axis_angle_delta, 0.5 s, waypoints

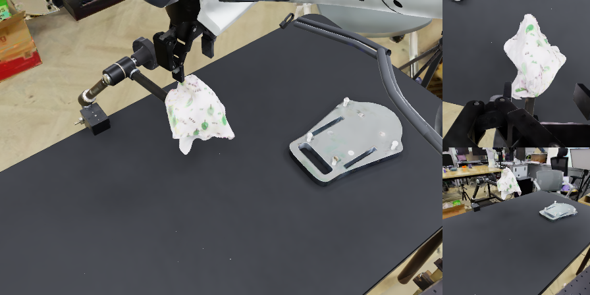R 609 34 339, 0 0 -100, -36 93 0, 68. Camera 88 295 883, 51 -31 -80, -52 -86 0

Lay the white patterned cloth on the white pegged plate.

position: 0.9 0.2 -4.3; rotation: 0.18 -0.34 0.92 0.6; gripper: 5.0
